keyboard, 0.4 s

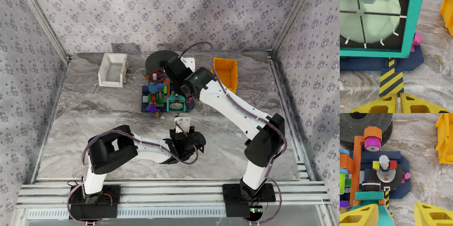R 54 703 525, 5 76 64, 100 -5 -1, 29. L 43 862 446, 5 35 94, 100 -7 -3, 0. Camera 947, -1 87 49, 100 1 0

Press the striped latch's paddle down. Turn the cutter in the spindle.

R> a12 f10 w33 k6 e8 j4 x1 L> d2 f8 w13 e1
